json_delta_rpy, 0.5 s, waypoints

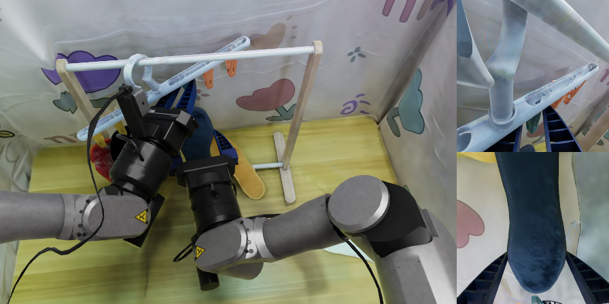R 543 23 218, 96 19 -23, -17 98 8, 82. L 584 31 346, 90 -44 7, -42 -80 42, 24. Camera 127 -20 912, 47 -3 -88, -7 -100 0

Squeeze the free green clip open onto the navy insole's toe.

{"right": {"rotation": {"roll": 0.0, "pitch": 0.1, "yaw": -0.1}, "grip": 0.63}, "left": {"position": {"x": 0.4, "y": 1.8, "z": -0.3}, "rotation": {"roll": 3.1, "pitch": 4.0, "yaw": 3.6}, "grip": 0.00}}
